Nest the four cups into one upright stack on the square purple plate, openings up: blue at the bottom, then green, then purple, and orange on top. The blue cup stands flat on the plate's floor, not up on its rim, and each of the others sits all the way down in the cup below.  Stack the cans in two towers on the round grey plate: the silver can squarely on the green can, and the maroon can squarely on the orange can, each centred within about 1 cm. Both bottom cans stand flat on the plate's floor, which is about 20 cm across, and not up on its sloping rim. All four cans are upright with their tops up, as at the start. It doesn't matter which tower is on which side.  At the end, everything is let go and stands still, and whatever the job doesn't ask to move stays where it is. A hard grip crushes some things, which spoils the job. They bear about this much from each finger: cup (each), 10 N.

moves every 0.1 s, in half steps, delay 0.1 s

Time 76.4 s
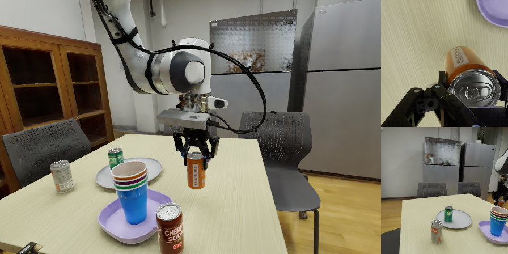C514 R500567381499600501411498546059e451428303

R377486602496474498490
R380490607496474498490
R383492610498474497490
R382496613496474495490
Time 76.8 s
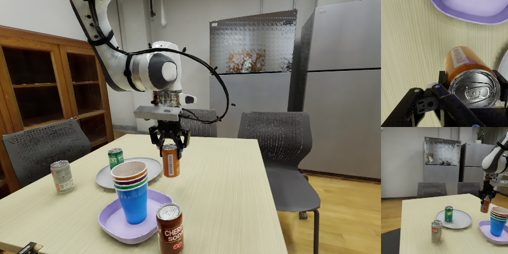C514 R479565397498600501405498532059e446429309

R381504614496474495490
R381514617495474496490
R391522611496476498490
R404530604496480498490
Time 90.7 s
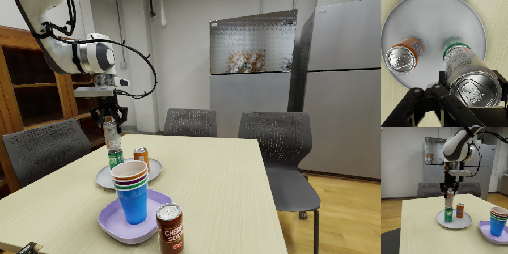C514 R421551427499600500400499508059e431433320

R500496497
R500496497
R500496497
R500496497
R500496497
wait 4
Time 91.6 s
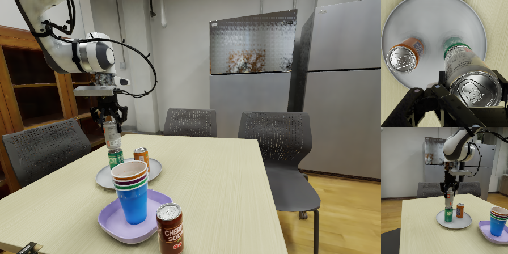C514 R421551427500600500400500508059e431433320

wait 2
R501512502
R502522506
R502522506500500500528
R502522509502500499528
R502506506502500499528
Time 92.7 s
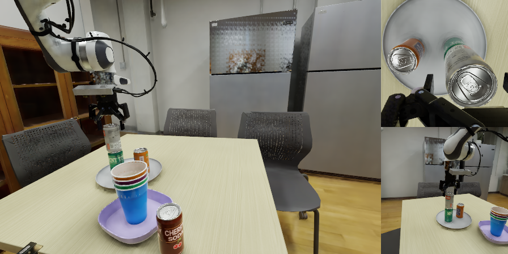C514 R422548427500600499400500508086e431432318

R525402471500506500500
R551436435500510500500
R571468405500514500500
R589498373500518500500
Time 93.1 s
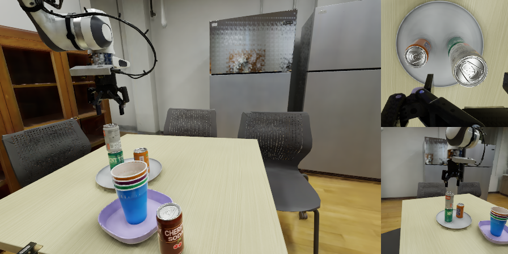C514 R425534423500600500401500512086e429426310

R600510355500520500500
R603510348502522499500
R603508345503522498500
R600504345506522498500
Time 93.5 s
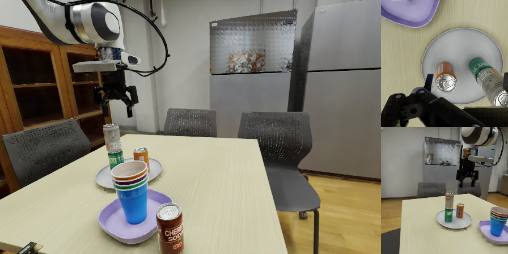C514 R440534403499600497403500523086e429420296

R599504346508522497500
R598502349508522497500
R597502350508522497500
R596502353508522497500
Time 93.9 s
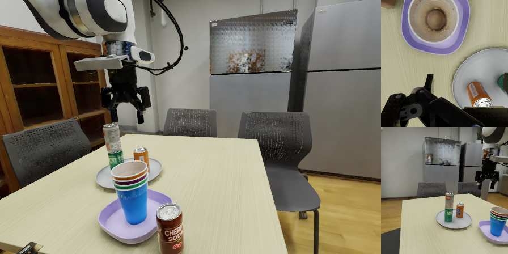C514 R455534380499600496406500534086e425415280

R598502354508522497500
R599520356508522497500
R601538359508522497500
R597578367506520495500
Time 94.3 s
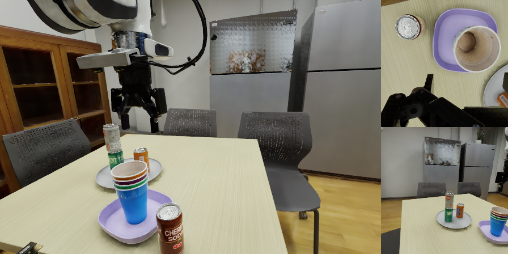C514 R471535355498600498412499547086e421415266

R595612374504518495500
R580632401502514493500
R564640426501510494500
R544618459498504494500
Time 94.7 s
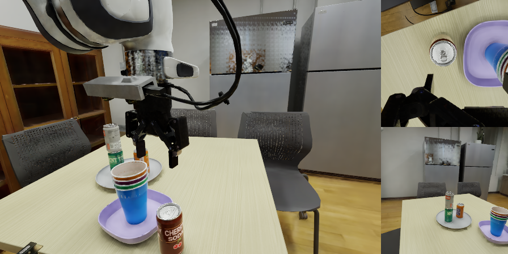C514 R481548339498600501417498555086e422415264

R528594481
R522560496496498495500
R520534503499496496500
R521518504501496494500
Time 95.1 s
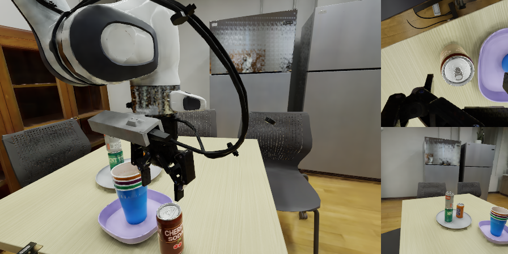C514 R483560335497600500418498557086e428415271

R520510507501496494500
R519510505501496494500
R519510505501496494500
R517510502
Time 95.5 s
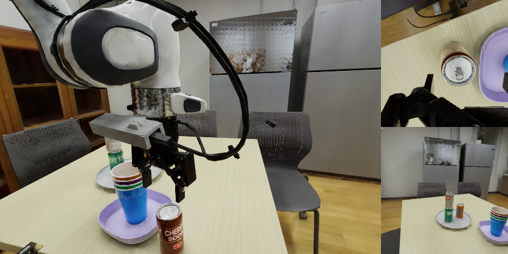C514 R484561335499600500417499556086e429415272

R511510501
R508506501
R505502504
R504498505
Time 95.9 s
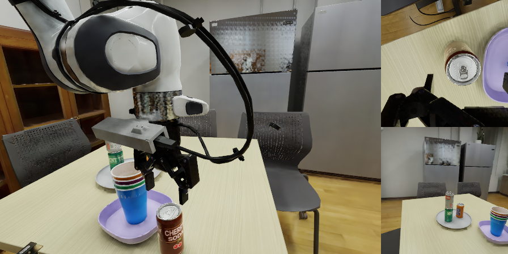C514 R485562335500600500417500555086e430415273

R502496503
hold
hold
hold
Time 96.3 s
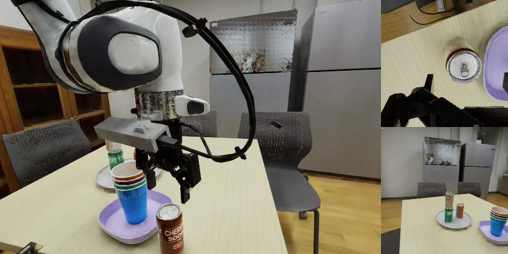C514 R486562335500600500417500555086e431415274

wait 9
R501514502
R504530505
R506556508
R510582513
R510594513
R509600511
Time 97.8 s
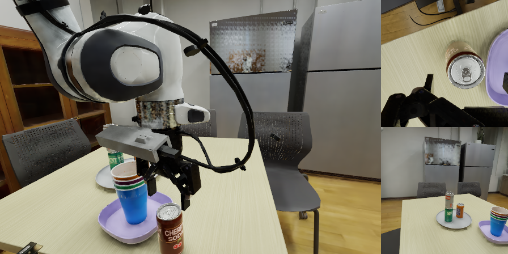C514 R486569335500600499417501555086e435417280

R503582508
R499564506
R500540507
R501522512
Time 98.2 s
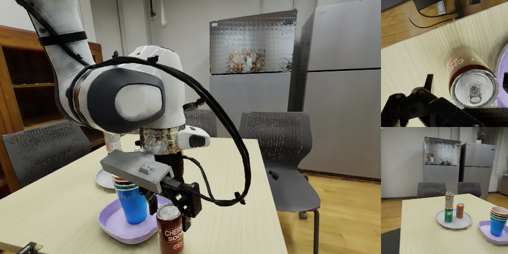C514 R486578334500600498417501555086e442419288

R503510513
R503506513
R501506512504502499460
R499506511504502499460
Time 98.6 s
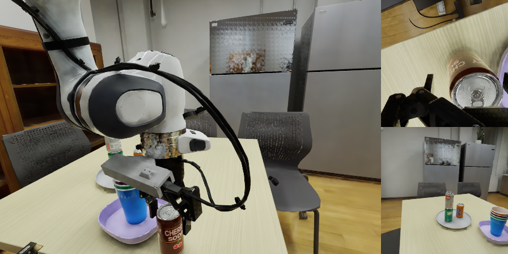C514 R486579334500600498417501555084e443420290

R499506508502500499460
R498506504500500500460
R500504503500500500460
R502502499500502500460
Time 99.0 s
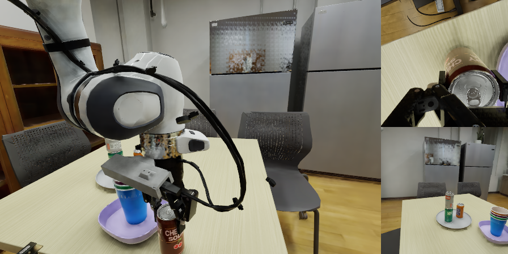C514 R486580336500600500417500556059e443420290

R499492496500500500460
R495480494500500500460
R494446492
R494410492
R494364492
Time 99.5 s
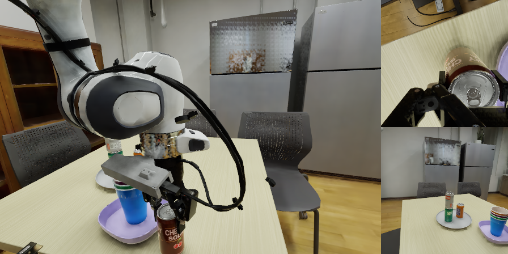C514 R486579336499600500417500556059e442420289

R495328491
R495306491
R493300490
R485308509499498496490
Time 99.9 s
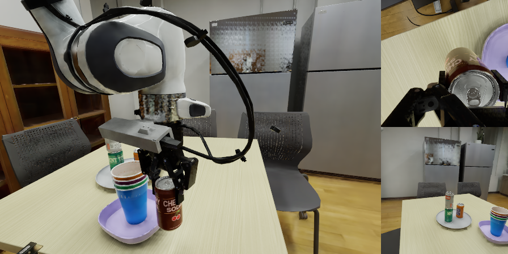C514 R486560338498600500416498555059e431415274

R476320531499494496490
R461354570496488495490
R450384602496484495490
R441426626495482496490
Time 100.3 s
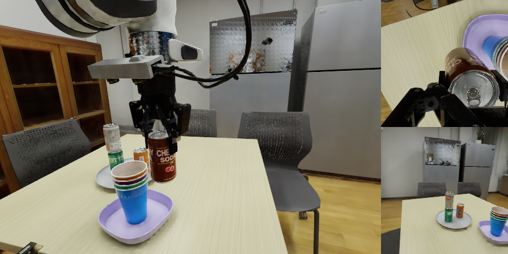C514 R481534348500600502413498549059e420415261

R436458640494480499490
R438480646493480500490
R443494649491480502490
R447504654491480502490
